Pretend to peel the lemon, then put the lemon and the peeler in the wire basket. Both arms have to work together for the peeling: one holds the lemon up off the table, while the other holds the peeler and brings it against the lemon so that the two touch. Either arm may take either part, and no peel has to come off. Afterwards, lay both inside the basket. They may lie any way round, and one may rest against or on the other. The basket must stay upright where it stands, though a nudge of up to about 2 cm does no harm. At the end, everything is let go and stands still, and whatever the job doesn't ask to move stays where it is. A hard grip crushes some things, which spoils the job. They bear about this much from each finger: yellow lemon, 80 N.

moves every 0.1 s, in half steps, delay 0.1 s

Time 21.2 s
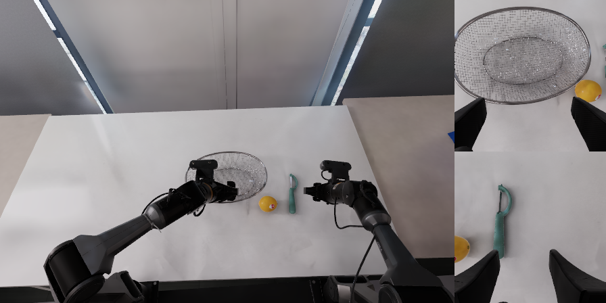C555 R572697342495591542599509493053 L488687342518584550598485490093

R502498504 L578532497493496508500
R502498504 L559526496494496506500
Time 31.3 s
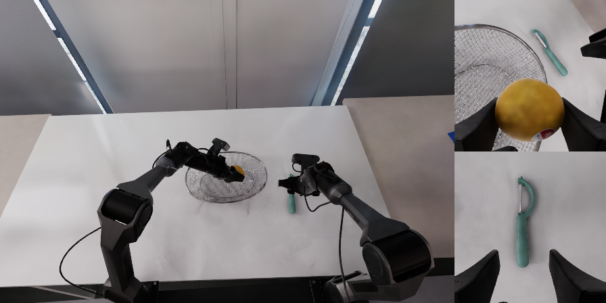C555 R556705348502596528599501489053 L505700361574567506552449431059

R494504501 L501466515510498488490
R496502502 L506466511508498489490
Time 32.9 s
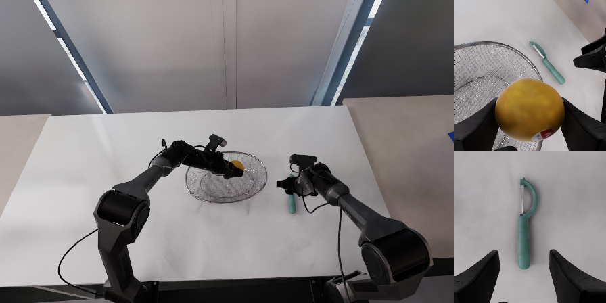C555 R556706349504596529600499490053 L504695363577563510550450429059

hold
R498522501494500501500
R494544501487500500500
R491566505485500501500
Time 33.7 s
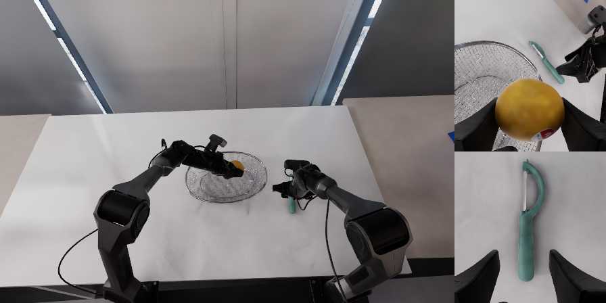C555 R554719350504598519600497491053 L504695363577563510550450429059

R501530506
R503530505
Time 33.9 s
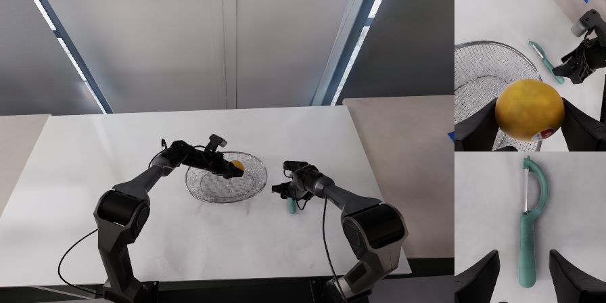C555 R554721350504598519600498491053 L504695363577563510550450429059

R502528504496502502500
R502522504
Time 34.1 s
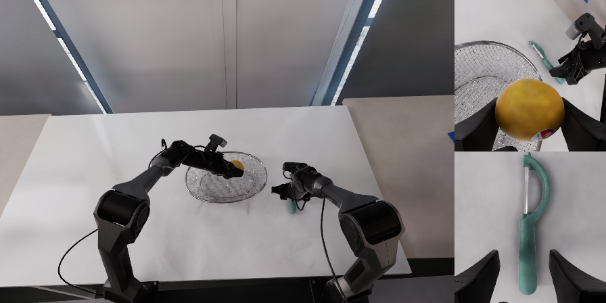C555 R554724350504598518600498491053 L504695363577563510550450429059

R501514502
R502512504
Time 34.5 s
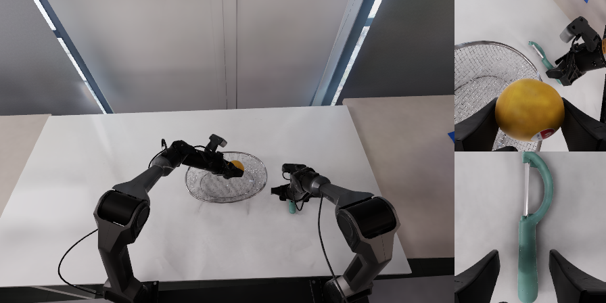C555 R554727351504598518600498492053 L504695363577563510550450429059

R503516501
R503510501
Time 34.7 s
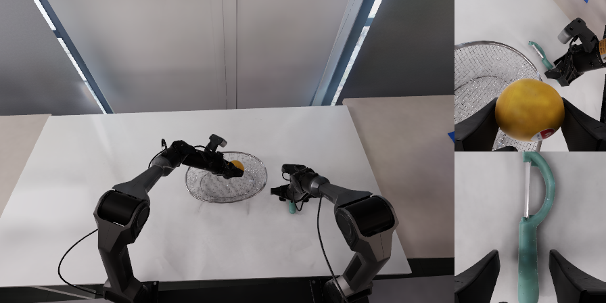C555 R554728351504598517600498492053 L504695363577563510550450429059

R503504501
hold
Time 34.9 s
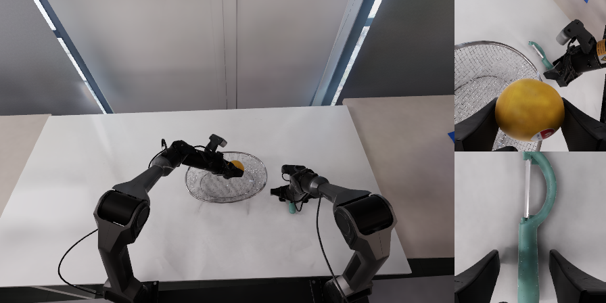C555 R554729351504598517600498492053 L504695363577563510550450429059

hold
hold
hold
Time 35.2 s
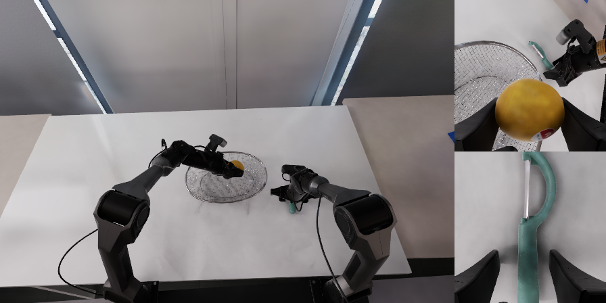C555 R554729351504598517600498491053 L504695363577563510550450429059

hold
hold
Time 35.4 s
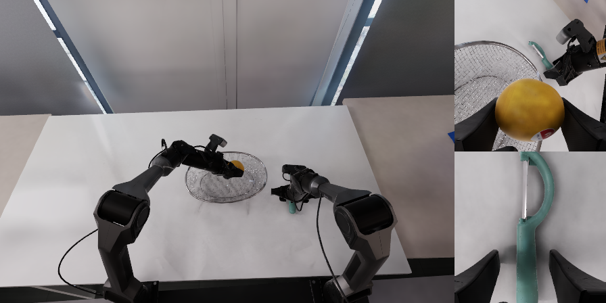C555 R554729351504598517600498491053 L504695363577563510550450429059

hold
hold
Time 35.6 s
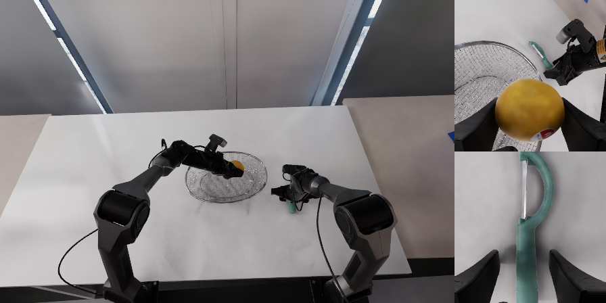C555 R554729351503598517600498490053 L504695363577563510550450429059

R500500500500500500460
R500500500500500500460
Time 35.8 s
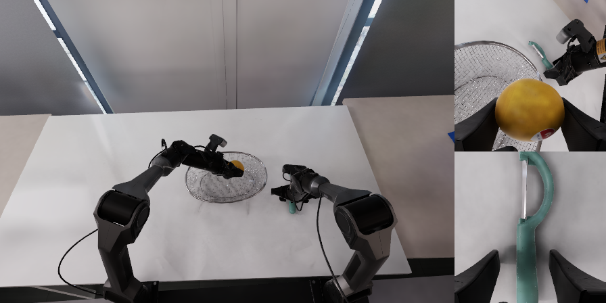C555 R554729351503598517600498490045 L504695363577563510550450429059

R500500500500500500463
R500500500500500500480
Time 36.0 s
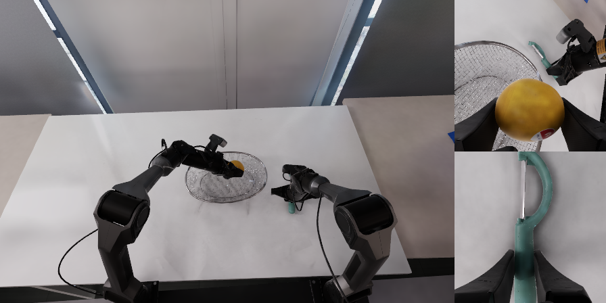C555 R554729351503598517600498490020 L504695363577563510550450429059

R500500500500500500480
R500500500500500500480
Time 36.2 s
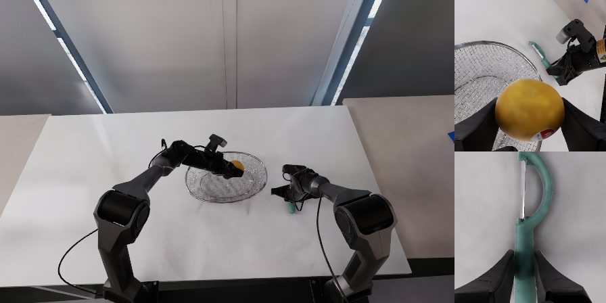C555 R554729351503598517600498490020 L504695363577563510550450429059

R499484503501496502490 L504504503503502501490
R498466505503492501490 L506508506508502502490
R490440510505482502490 L509512513511506503490
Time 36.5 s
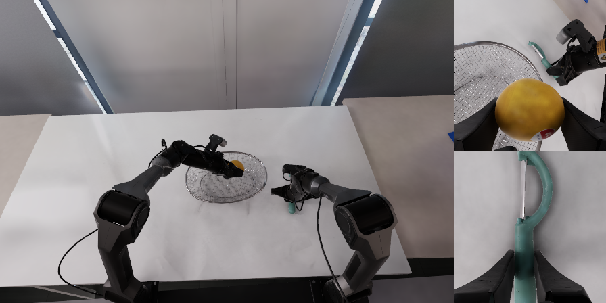C555 R554729351503598517600499491020 L504695363577563510550450429059

R480416518508474502490 L510520519516508505490
R466406525512464505490 L512520518516508505490
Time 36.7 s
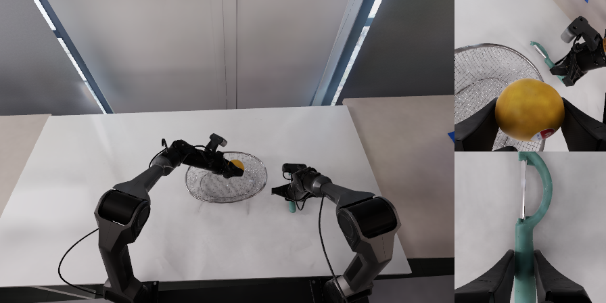C555 R554725351502598518600499496020 L505696364577563511549452427059

R458408527513460507490 L512518514514506506490
R466436521511470503490 L508512507509504504490
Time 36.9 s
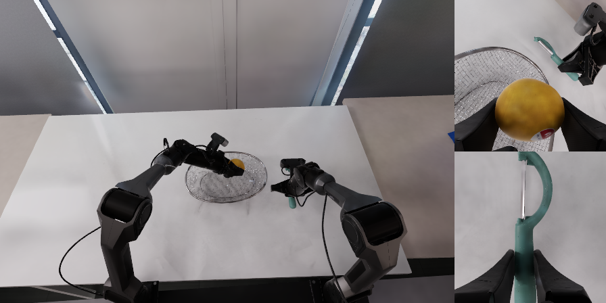C555 R551719353498598520600501505020 L505697366577563511548455425059

R458444518511468503490 L506508503505502502490
R448444517512464505490 L504508503
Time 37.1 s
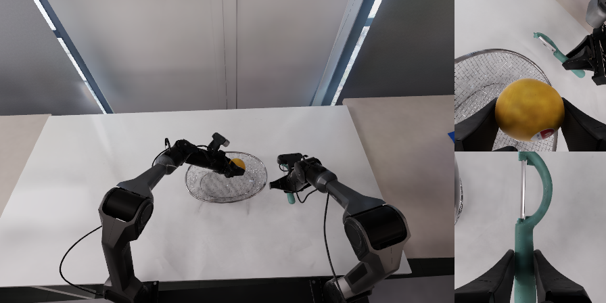C555 R549714355495597522599502514020 L506697366576563512548457424059

R434438521516456505490 L504508503
R425438524517454507490 L504506503
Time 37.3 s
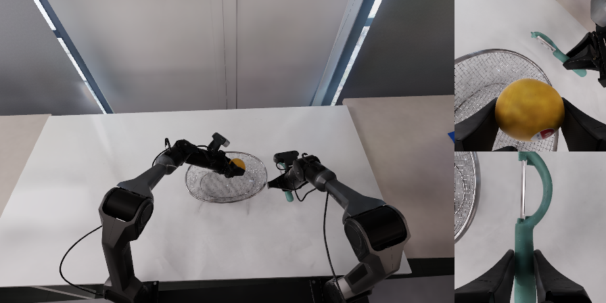C555 R546712356492597523597502523020 L506698366576563512548457423059

R425444522516456505490 L504504503
R432452518516462505490 L504504500
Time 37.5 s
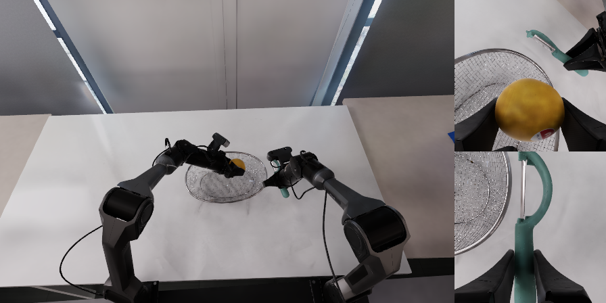C555 R540708358487596526594503535020 L506698366576564512548457423059

R444464514514470504490 L504502500
R454472511511476503490
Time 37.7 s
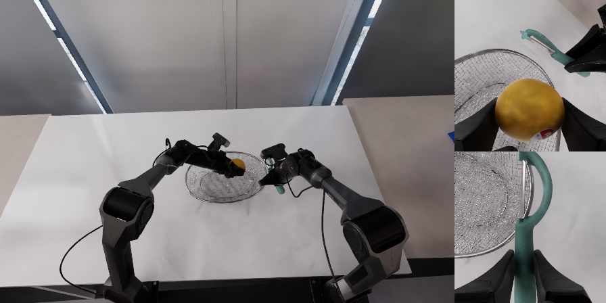C555 R535705359483595528590503544020 L506698367576564512548458423059

R458476511508480502490
R463480511508482502490
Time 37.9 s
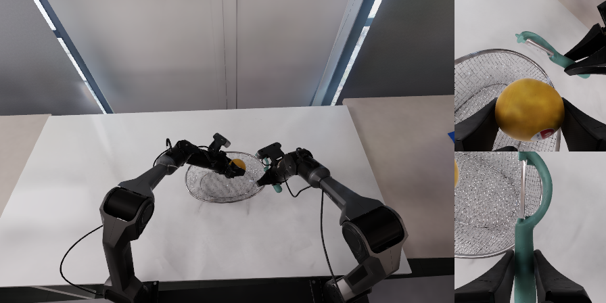C555 R533704360481594529587502549020 L506698366576564512548458423059

R466480509508484502490
R474482507505488502490
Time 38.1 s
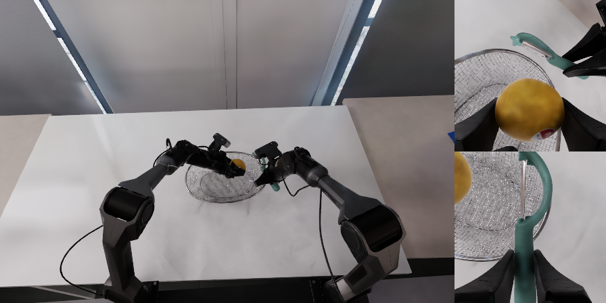C555 R530703360480594529585502553020 L506698366576564512548458423059

R474482507506490503490
R474482507506490503490
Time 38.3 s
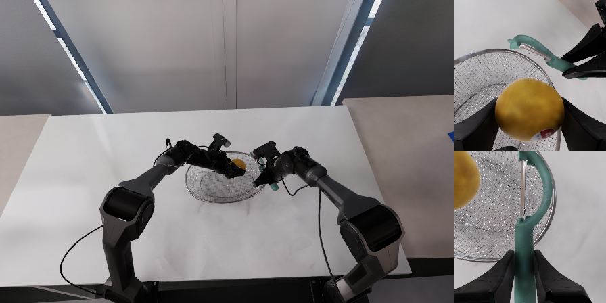C555 R529703361479593529583502555020 L506698366576564512548458423059

R472484506508488502490
R474484507508490502490
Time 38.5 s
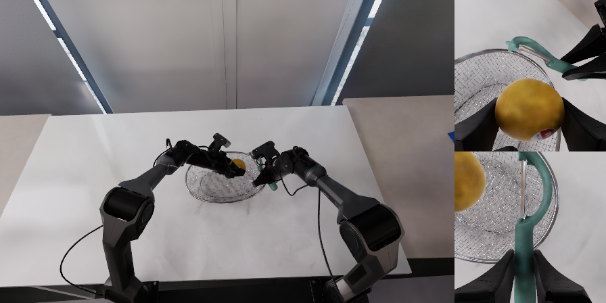C555 R528702360478593529582502557020 L506698366576564512548458423059

R480484509505492502490
R485484510505496502490
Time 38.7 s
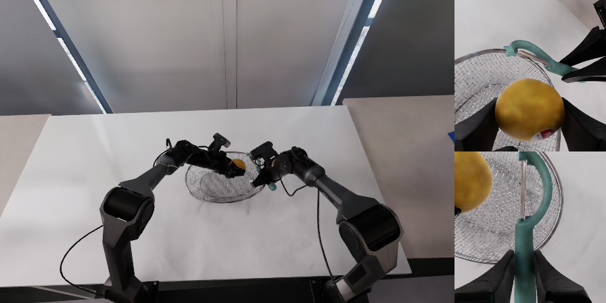C555 R527702360477593529581501559020 L506698366576564512548458423059

R487484509505496502490
R488486507
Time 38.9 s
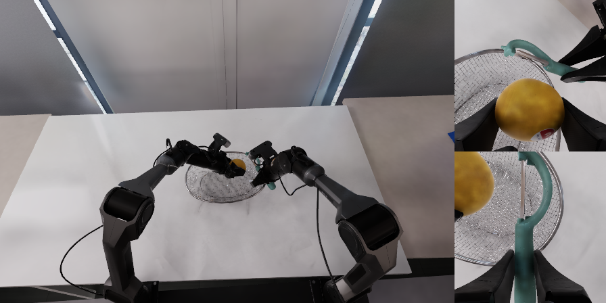C555 R527702361477593529580501559020 L506698366576564512548458423059

R488486504
R490488503
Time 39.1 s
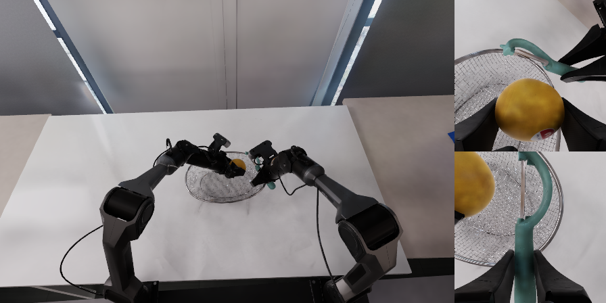C555 R526701361476592530580501560020 L506698366576564512548458423059

R495494503
R498496501
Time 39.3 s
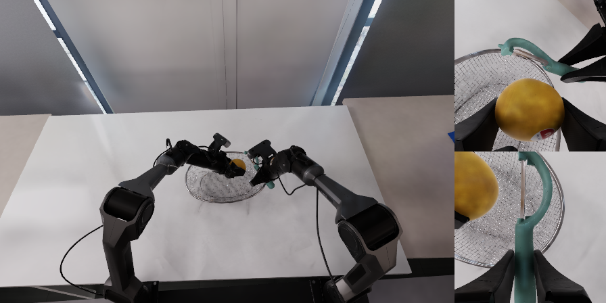C555 R525701361476592530580501560020 L506698366576564512548458423059

hold
hold
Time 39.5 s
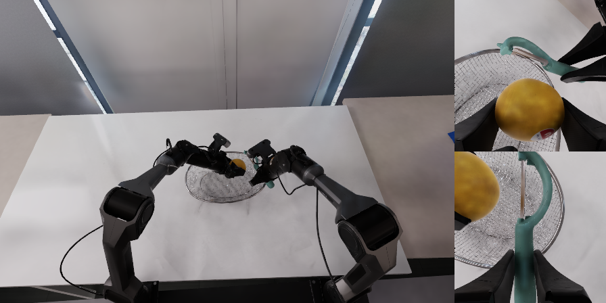C555 R525701362476592531580501561020 L506698366576564512548458423059

hold
R489492492
R476486485
R473482483
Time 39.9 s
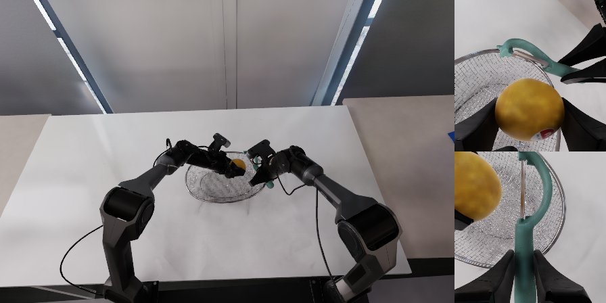C555 R524701361476592530579501561020 L506698366576564512548458423059

R474478482
R484486486
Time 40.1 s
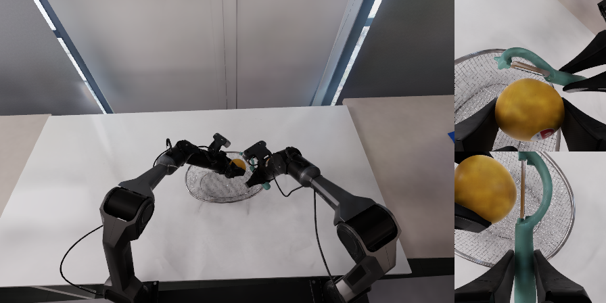C555 R521700359475592530579501561020 L506698366576564512548458423059

R488496490
R494502497
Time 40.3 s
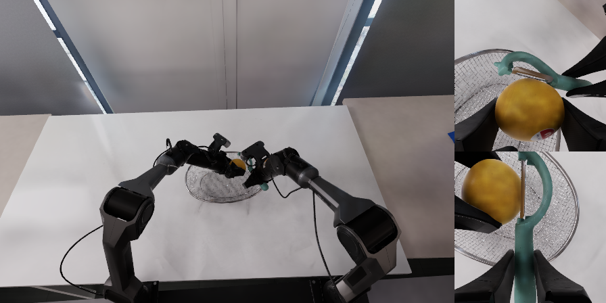C555 R520699358475592530580501561020 L506698366576564512548458423059

R498506501
R499512503
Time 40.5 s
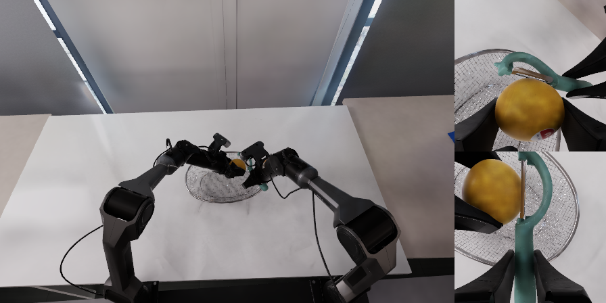C555 R519699358476592530580501560020 L506698366576564512548458423059

R497518504
R497524504
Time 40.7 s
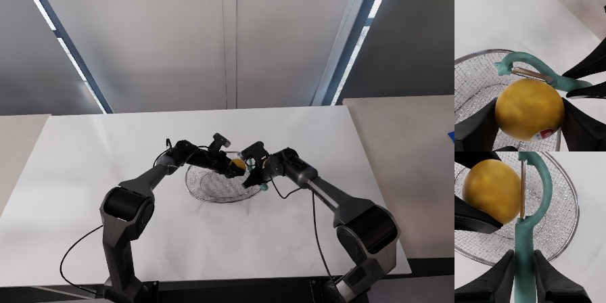C555 R519699359476592531580501560020 L506698367576564513548458423059

R496528502
R506524506 L500498496
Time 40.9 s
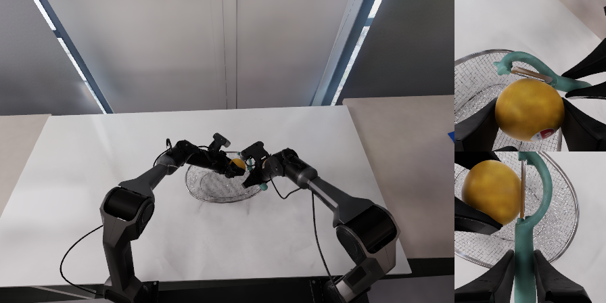C555 R519700359475592532580501560020 L506699367576564513548459423059

R515520510 L500498496
R519504506 L502496495
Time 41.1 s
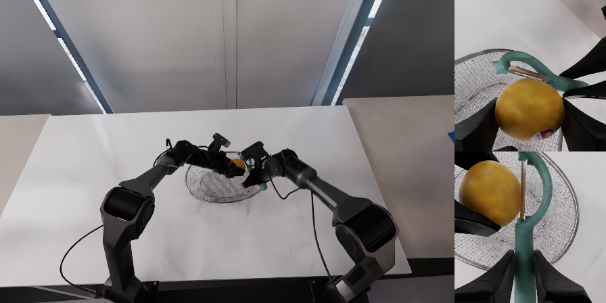C555 R519700360475591532580500560020 L506699367576564513548458423059

R518488500 L502496495
R507480492 L501498497
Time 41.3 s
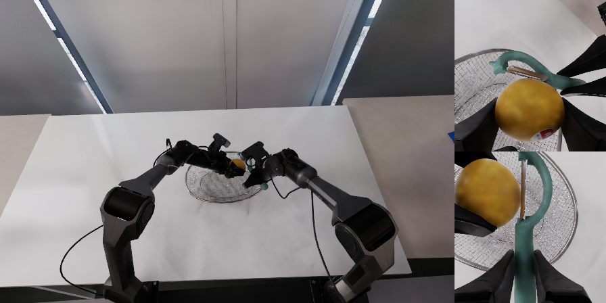C555 R520701360476592531579500562020 L506699367576564513548458423059

R498474488
R491482487
